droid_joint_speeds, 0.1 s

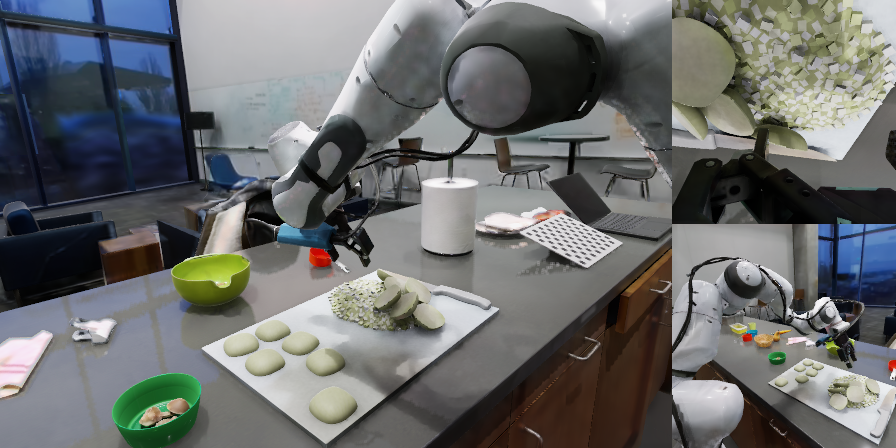R joints 40 37 -46 -98 -5 128 83, 676 -83 110, 3 -49 -87, 99 16 -5, 86. Camera 51 507 429, 73 -64 -26, -67 -74 -4

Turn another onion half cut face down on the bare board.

[-0.44, -0.10, 0.14, 0.11, 0.29, -0.15, -0.44, 0.03]
